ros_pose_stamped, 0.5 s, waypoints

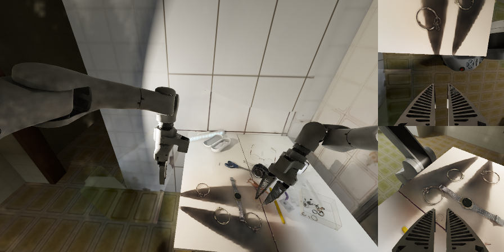R 417 -281 50, -32 52 -80, 84 54 1, 25. L 481 135 98, -22 10 -97, -97 2 23, 29. Base. Camera 48 26 648, 84 0 -54, 0 -100 1
right_pose: {position: {x: 0.4172, y: -0.2813, z: 0.0499}, orientation: {x: -0.453, y: -0.832, z: -0.158, w: 0.278}}
right_gripper: {position: 0.0253}
left_pose: {position: {x: 0.4814, y: 0.1348, z: 0.0979}, orientation: {x: 0.690, y: -0.713, z: -0.116, w: 0.045}}
left_gripper: {position: 0.0287}
base: {forward: 0.0000, left: 0.0000, turn_left: 0.000}

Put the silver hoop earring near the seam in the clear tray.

right_pose: {position: {x: 0.4142, y: -0.2782, z: 0.0417}, orientation: {x: -0.453, y: -0.832, z: -0.158, w: 0.278}}
right_gripper: {position: 0.0263}
left_pose: {position: {x: 0.4815, y: 0.1348, z: 0.0982}, orientation: {x: 0.692, y: -0.711, z: -0.118, w: 0.044}}
left_gripper: {position: 0.0294}
